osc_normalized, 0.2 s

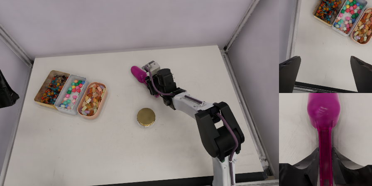R 527 -95 26, 72 40 -56, 49 -87 1, 22. L 330 394 357, 69 12 -72, 18 -98 0, 90. Camera 71 -19 826, 46 -2 -89, -8 -100 -2

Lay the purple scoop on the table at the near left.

[-0.003, 0.001, 0.099, 0.003, 0.010, 0.000, 1.00, 0.000, 0.000, 0.000, 0.000, 0.000, 0.000, -1.00]
